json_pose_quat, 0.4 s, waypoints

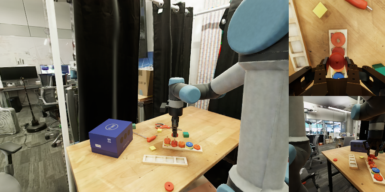R 459 -112 97, -1 1 -100, 52 -85 -1, 33. Camera 57 491 496, 71 -66 -25, -69 -72 -2
{"arm": {"position": [0.459, -0.112, 0.097], "rotation": [0.004, -0.962, -0.271, 0.003], "gripper": 0.033}}

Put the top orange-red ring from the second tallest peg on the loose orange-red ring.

{"arm": {"position": [0.379, 0.027, 0.116], "rotation": [0.000, -0.962, -0.272, 0.000], "gripper": 0.000}}
